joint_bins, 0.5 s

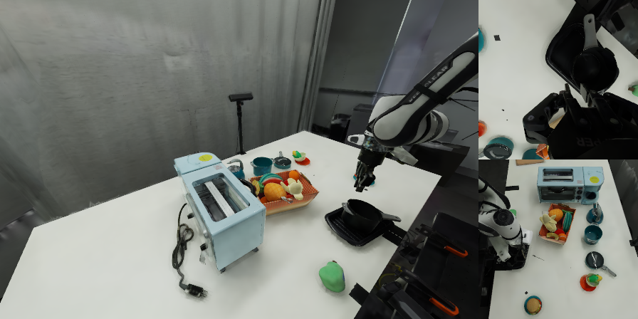R joints -28 15 10 -146 3 157 -53, 417 -122 141, -5 8 -100, -52 85 9, 28. Camera 284 561 587, 70 -50 -51, -59 -81 -2

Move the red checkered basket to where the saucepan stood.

133 146 131 157 156 119 183 82
